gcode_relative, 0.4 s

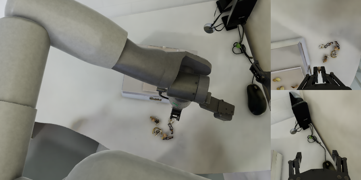R 474 -234 226, 82 10 -57, 12 -99 -1, 72. L 301 -31 134, 1 -6 -100, -100 -7 -1, 9. Camera 126 37 917, 23 8 -97, 32 -95 0

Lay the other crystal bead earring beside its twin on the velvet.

T2 G91 G1 X28.5 Y10.5 Z-3.8 A1.1 B-0.2 C-35.7 S1.8
